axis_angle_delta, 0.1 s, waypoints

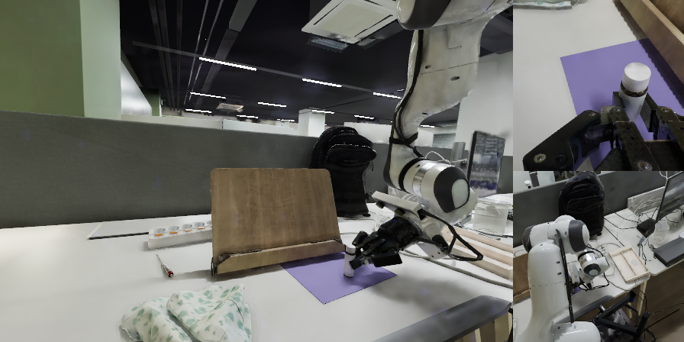R 408 -115 41, 22 84 -50, 97 -26 0, 22. Camera 51 311 305, 92 -39 -10, -38 -92 5

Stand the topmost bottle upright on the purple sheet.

position: 0.0 0.0 0.0; rotation: -0.37 -0.93 -0.01 0.5; gripper: 4.6
